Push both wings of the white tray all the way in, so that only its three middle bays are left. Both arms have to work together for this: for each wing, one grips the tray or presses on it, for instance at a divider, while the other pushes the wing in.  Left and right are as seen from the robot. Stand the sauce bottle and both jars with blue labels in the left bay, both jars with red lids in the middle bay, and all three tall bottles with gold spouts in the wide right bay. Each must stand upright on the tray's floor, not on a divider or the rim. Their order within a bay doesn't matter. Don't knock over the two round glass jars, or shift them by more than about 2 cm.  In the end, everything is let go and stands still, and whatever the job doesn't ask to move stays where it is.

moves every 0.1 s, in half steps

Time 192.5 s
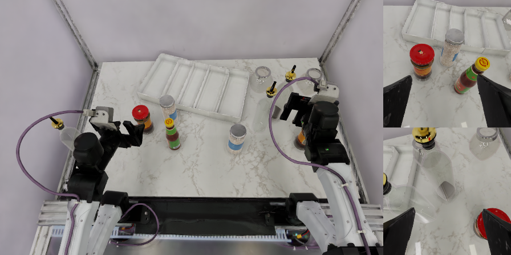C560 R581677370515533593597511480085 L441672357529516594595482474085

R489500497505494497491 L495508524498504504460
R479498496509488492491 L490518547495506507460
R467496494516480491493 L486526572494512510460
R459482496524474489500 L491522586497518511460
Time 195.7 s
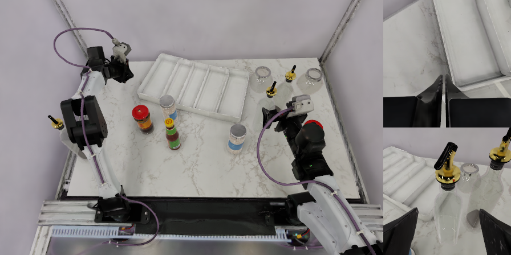C560 R561676372481500598598500519077 L424707441550555567581498441000

R502506499 L491516542497516502500
R503504501 L492518534497516502500
R503504501 L495516524496514500500
R502504499 L499504510497512499500
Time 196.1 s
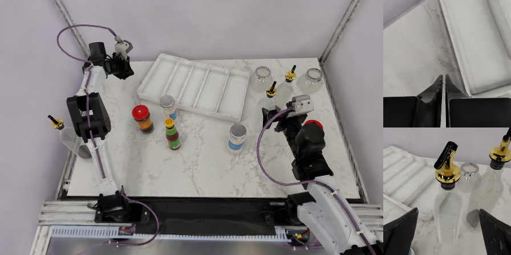C560 R561676372481500598598500519077 L422712448551558564579499438000

L502502503499510498500
L502500499501508497500
L500500504502508496500
L501502506502508496500
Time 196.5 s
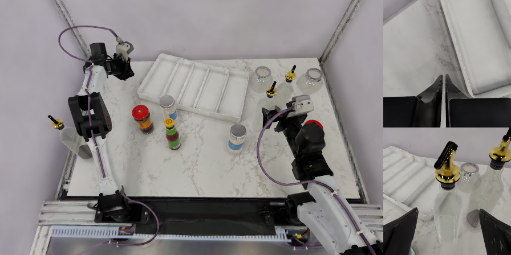C560 R561676372481500598598500519077 L422715448551559562578499437000

L500504509502508496500
L499502507502508496500
L501498506502508496500
L502490503504508495500
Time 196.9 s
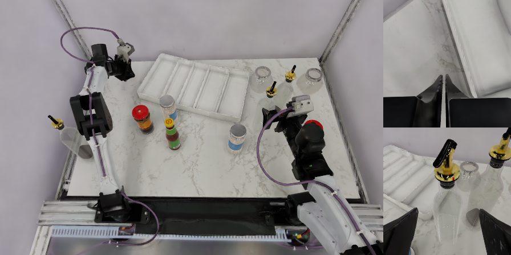C560 R561677372482501598598500518077 L422718449551560561577499436000

L501486502504506495500
L503482501504506495500
L503482501504506495500
L503482501504506495500
L503482501504506495500
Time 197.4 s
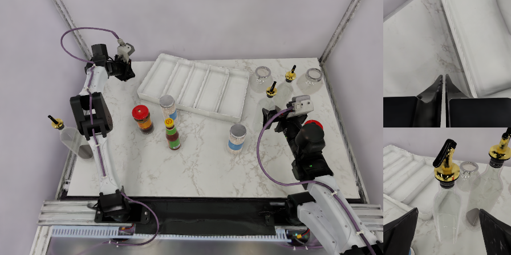C560 R561677372482501598598500518077 L422718449552560561577499436000

L500484500504506495500
L500488500
L499494498
hold
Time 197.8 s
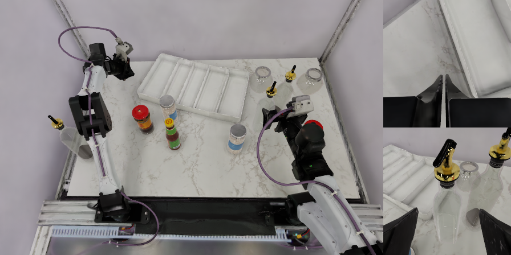C560 R561677372482501598598500518077 L422716449554557561575499434000

hold
hold
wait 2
R497500515
R494502531
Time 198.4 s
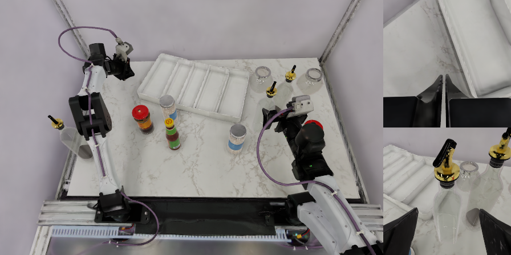C560 R561677372482501598598500518077 L422716449555557561575498434000

R492502546
R491494553
R491476542510500501500
R493456536515500503500
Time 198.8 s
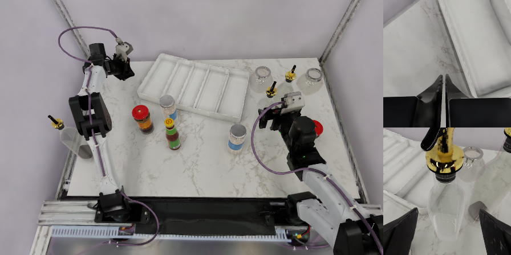C560 R560686377482511598598501518077 L422716449555557561575498434000

R494434533523500503500
R493438536520500503500
R495448535517500502500
R495450528515500503500
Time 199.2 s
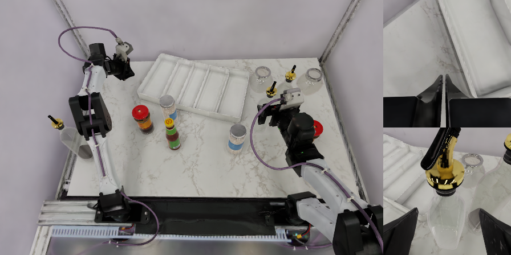C560 R560685381482509598598501518077 L422716449555557561575498434000

R496450525517500502500
R494450526517500502500
R494450531515500503500
R494452526514500501500
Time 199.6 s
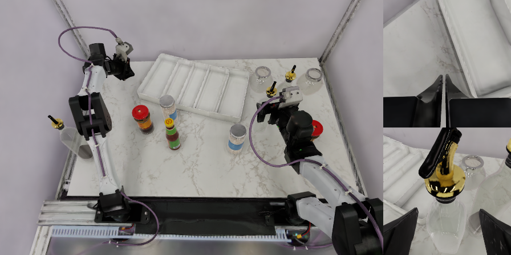C560 R559685383482508598598501518077 L422716449555557561575498434000

R496450521514500501500
R497450515515500503500
R498452513514500501500
R498454513514500501500
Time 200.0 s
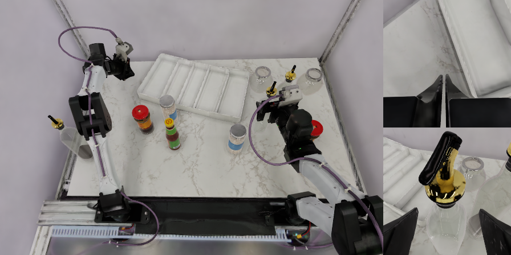C560 R559684384482508598598501518077 L422716449555557561575498434000

R498454513514500501500
R500460512513500502500
R499474507507500501500
R500492504
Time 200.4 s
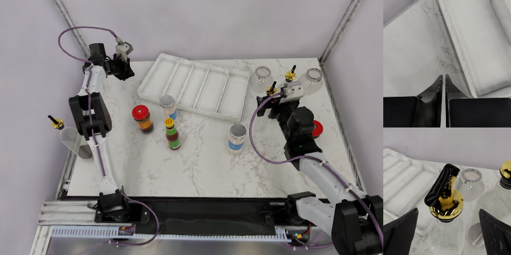C560 R559678385482501598598501518077 L422716449555557561575498434000

R501502502
R502506499
R502506499
R501504497
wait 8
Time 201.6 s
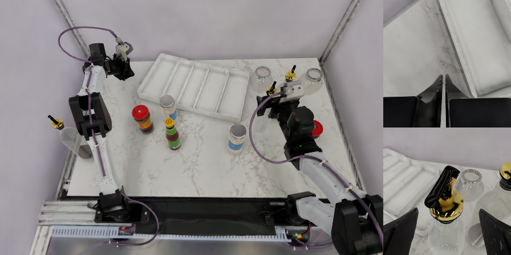C560 R559678386482502598598500518077 L422716449555558561575498434000

hold
hold
hold
hold
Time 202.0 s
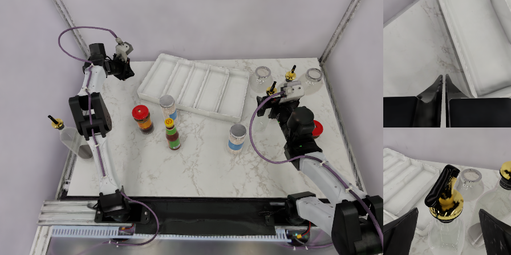C560 R559678385482502598598500518077 L422716449555558561575498434000

hold
hold
R500502500500500500460
R500502500500500500460
R500502500500500500460
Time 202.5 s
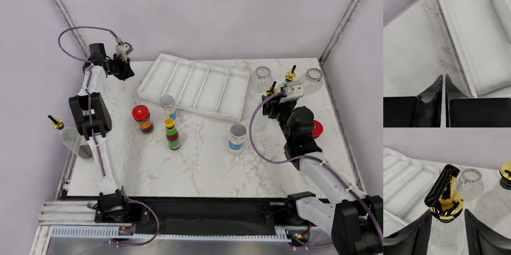C560 R559678385482502598598500518036 L422716449555558561575498434000

R500502500500500500462
R500502500500500500466
R500502500500500500473
R500502500500500500473
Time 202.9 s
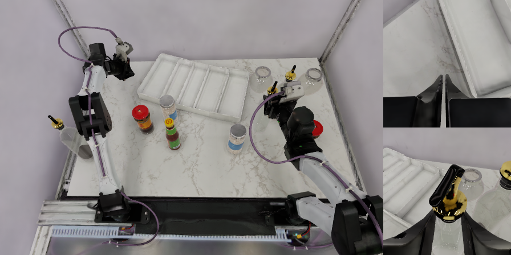C560 R559678385482502598598500518029 L422716449555558561575498434000

R500502500500500500473
R500488500
R500476500
R500454500
R501432502
R499410503
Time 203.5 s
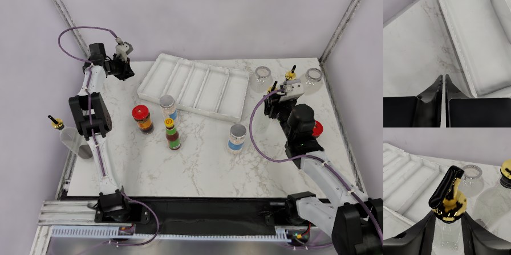C560 R559678385482508598598500518028 L422716449555558561575498434000

R499388503510500501490
R497374502518498504490
R498360504524500505490
R498366504528498505490
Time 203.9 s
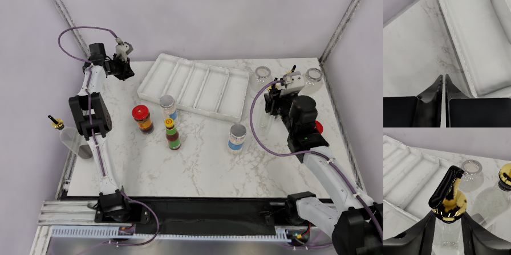C560 R559675385482516597598500518028 L422716449555558561575498434000

R498380504531498506490
R499394503531500506490
R497404502531498506490
R498402504531498506490
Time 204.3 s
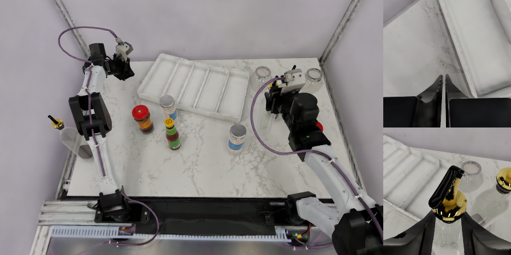C560 R559673385482517597598500518028 L422716449555558561575498434000

R497398506533498506490
R497400506532498507490
R497412506529500507490
R498434505524500505490
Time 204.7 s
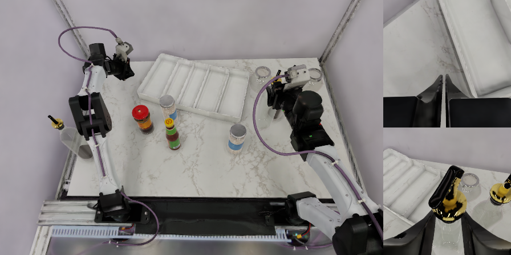C560 R559664385481508598598500519028 L422716449555558561575498434000

R498462505515500503490
R498484505508500502490
R498496504
hold
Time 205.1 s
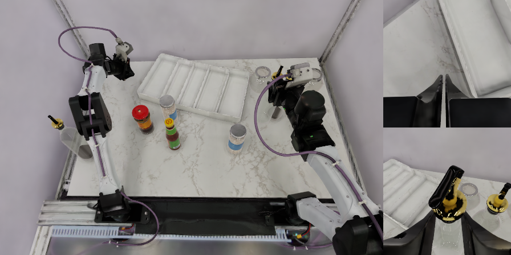C560 R559660385481502598598500519028 L422716449555558561575498434000

R499506503
R499508503
R499510503
R498512501
R498512501
R501512502
R501510502
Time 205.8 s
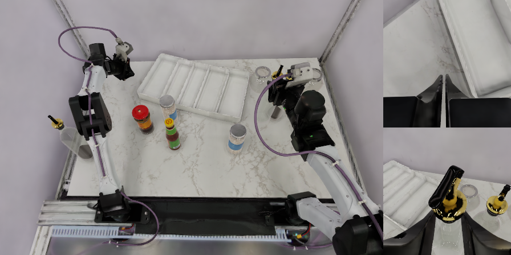C560 R559659386481501598598500519028 L422716449555558561575498434000

R501510502
R500508500
R502506499
R501504497
R499506498
R492498514
R485492529
R472484555
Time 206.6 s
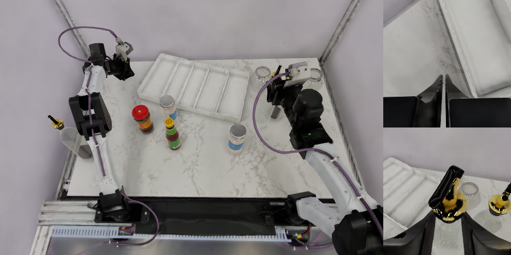C560 R558663388481505598598500519028 L422716449555558561575498434000

R462464570
R464446566508504502490
R467436567513506502490
R468436569513508502490
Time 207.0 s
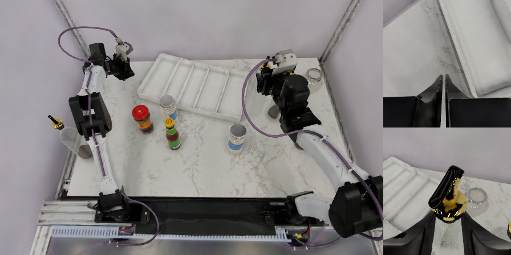C560 R551662399480507598598500520028 L422716449555558561575498434000

R467444572513508502490
R463452576510506501490
R463458576510506501490
R466458574508506502490
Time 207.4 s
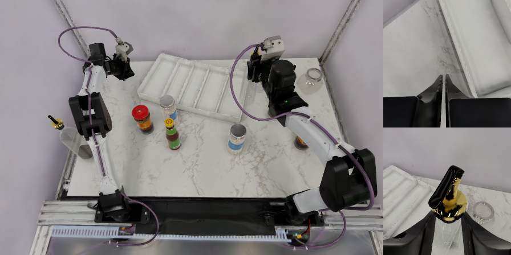C560 R544660411481507598598500519028 L422716449555558561575498434000

R464458574510506501490
R462458575510506501490
R463460572510506501490
R459462574510506501490
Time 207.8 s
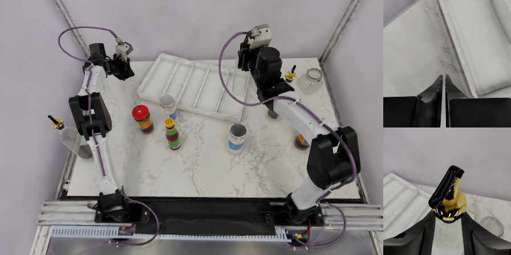C560 R537660423482507598598500518028 L422716449555558561575498434000

R459464574510506501490
R462462570508506502490
R460464571507506501490
R460464571504506500490
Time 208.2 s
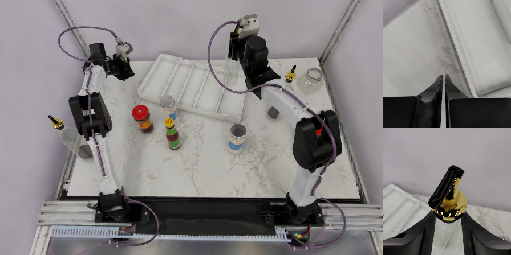C560 R530658436483503598598500517028 L422716449555558561575498434000

R462470567503506498490
R461482566
R461494566498506497490
R466498558495506496490
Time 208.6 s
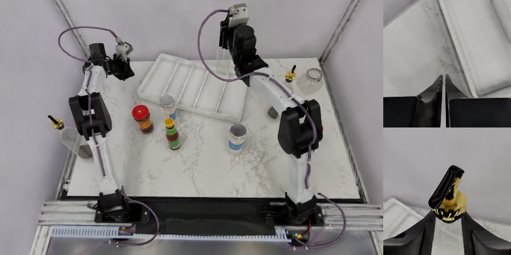C560 R523657448484501599599501516028 L422716449555558561575498434000

R473510545495504496490
R480522530495504496490
R491512512495504496490
R498498504
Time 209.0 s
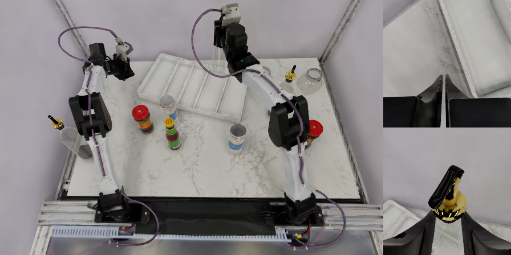C560 R520663454484504599599501515028 L422716449555558561575498434000

R501482497
R502466492
R502462492
R501468493
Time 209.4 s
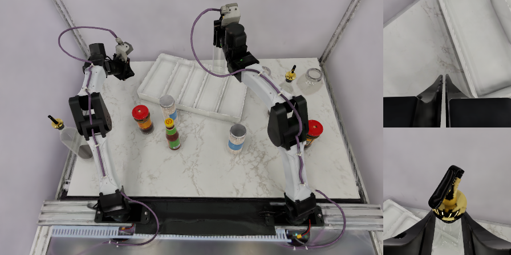C560 R520662455486504599599500514028 L422716449555558561575498434000

R501498493
R502528495
R504552495
R504570495
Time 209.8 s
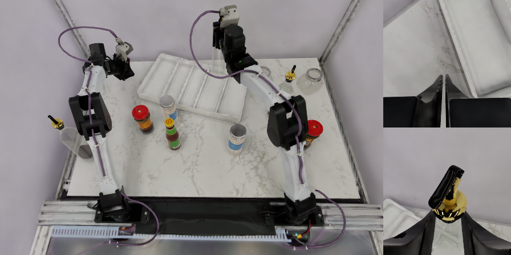C560 R519666454486505599599500514028 L422716449555558561575498434000

R504552495
R504532495507500501490
R503514498511500503490
R503514498512500505490
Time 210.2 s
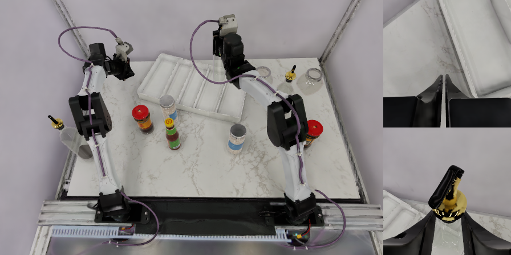C560 R519674454486506599599499514028 L422716449555558561575498434000

R505520497508500502490
R505522497505500502490
R503522498
R503522498
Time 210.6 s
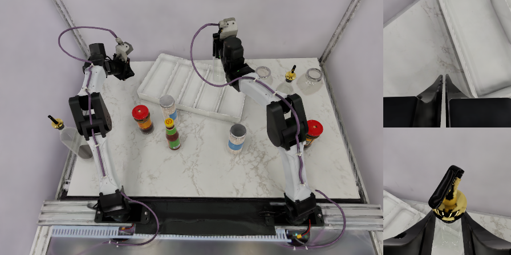C560 R520676454486505599599499514028 L422716449555558561575498434000

R503526498
R503532498
R503534498
R503530498
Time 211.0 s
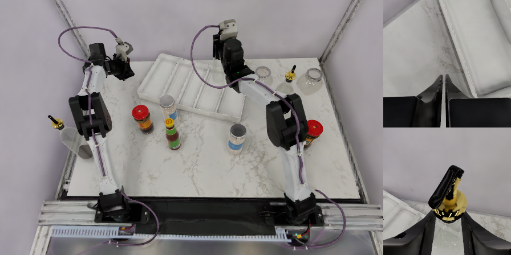C560 R520677454486504599599500514028 L422716449555558561575498434000

R503526498
R503524498
R503524498
R503526498
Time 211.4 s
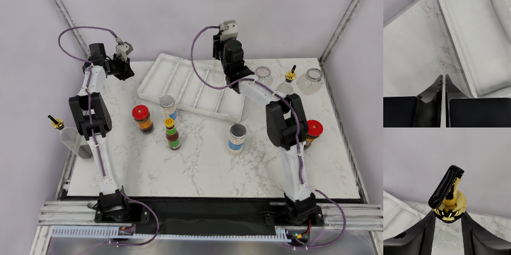C560 R520677454486503599599500514028 L422716449555558561575498434000

R503524498
R502520499
R502520499
R502520499
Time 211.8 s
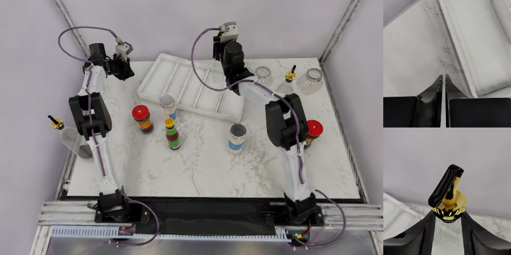C560 R520677453486500599599500514028 L422716449555558561575498434000

R503520501
R502520499
R502518499
R500518500
R500518500
R500518500
R499518498
R499516498
R499516498
R500516500
R500516500
R500516500
R499516498
R499516498
R499514498
R500514500
R500514500496500498528 L506520503
R500514500496500498528 L512540505
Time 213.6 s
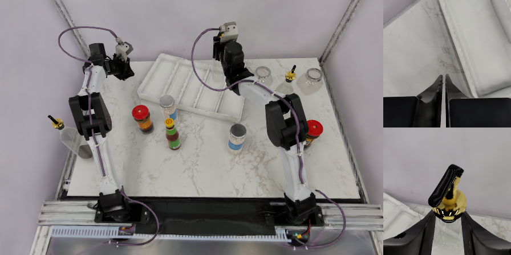C560 R520678453486501599599500514041 L422716450554557561575499434000

R499514498496498498526 L514560504
R500504500 L512584500
R501492486 L511590499
R502480471 L511584499
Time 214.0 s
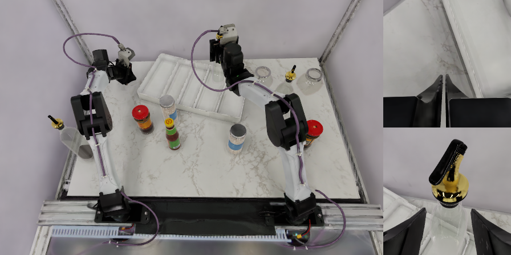C560 R520683452486506599599498515055 L422725450555557561575499434000

R506466453506500503500 L509556500
R509426442512500505500 L507530501
R511382439518502508500 L508514502
R509356439521504509500 L509510500
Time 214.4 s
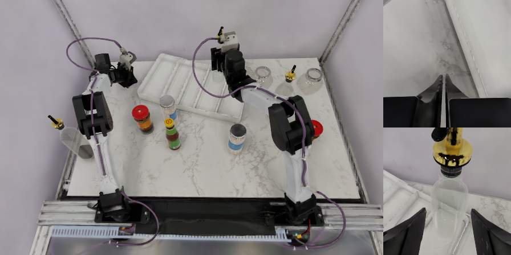C560 R521684444484511598599497516055 L422729451554557562575499434000

R509350442519506510491 L510512497
R511366443513506506491 L509514495
R511418446498512504493 L508514493
R511466450485518502500 L506510494
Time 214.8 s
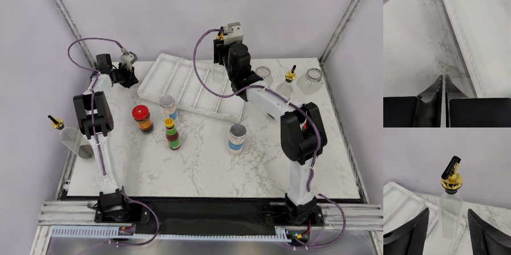C560 R521668437485506599599498515047 L423730450554557561575499434000

R508520454470524501500 L500506496
R507550455462530501500 L499502498
R509558456460534502500
R511552459461538504500
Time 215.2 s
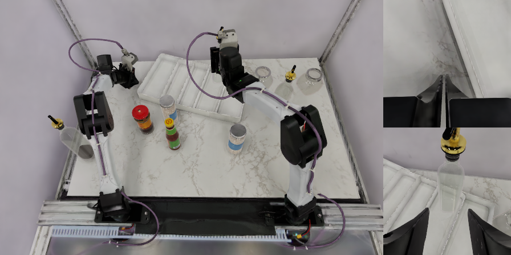C560 R521678430495526596600497506047 L423731450554558561576498434000

R512558464460540507500
R513574465458540508500
R513568474466532505500
R514576472465532504500
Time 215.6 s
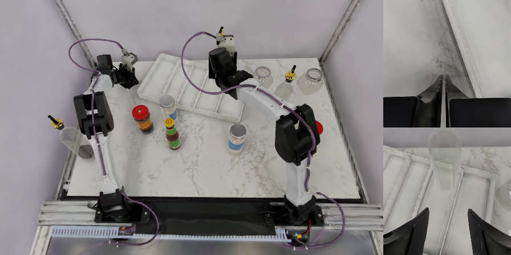C560 R521688425507545589600498493047 L423731450554558561576498434000

R511574471466532505500
R504548479476528507500
R504558475473530509500
R504568470470532508500
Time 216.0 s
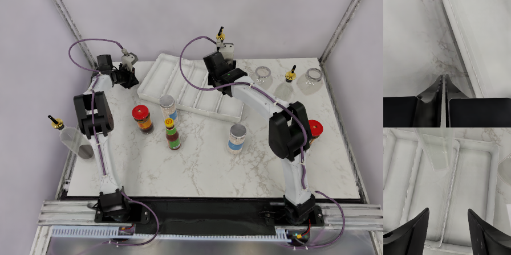C560 R521698421515559579599499483047 L423731450554558561576498434000

R504552479476528507500
R506564478478526506500
R505572476480524505500
R502568483485522506500
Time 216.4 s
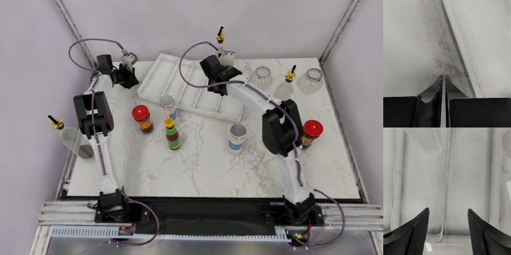C560 R522709417521570568596497473047 L423731450554558561576498434000

R498570492491516505500
R496564498498512505500
R497546502502508503500
R492546507505506504500
